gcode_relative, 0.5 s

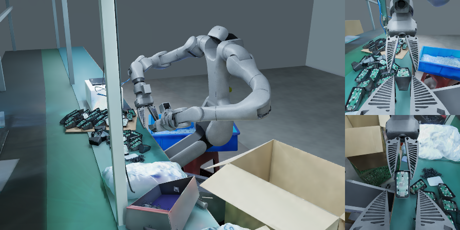R 376 -19 117, -6 64 -77, 99 10 1, 73. L 370 38 123, 9 -88 -46, -100 -10 -1, 39. Camera 883 1682 818, -33 -88 -34, -94 35 0

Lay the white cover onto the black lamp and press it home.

T1 G91 G1 X0.5 Y38.4 Z-1.4 A-1.9 B0.4 C-4.1 S74.1
T2 G91 G1 X4.6 Y137.5 Z14.0 A-1.4 B-9.4 C22.5 S0.0
